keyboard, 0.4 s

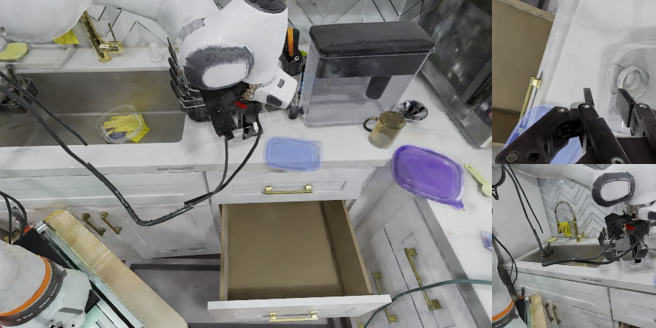R -5 477 478, -9 98 20, -37 -22 90, 29. Camera 569, 0 79 61, 100 0 0

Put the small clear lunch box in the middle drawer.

> r1 w1 x1
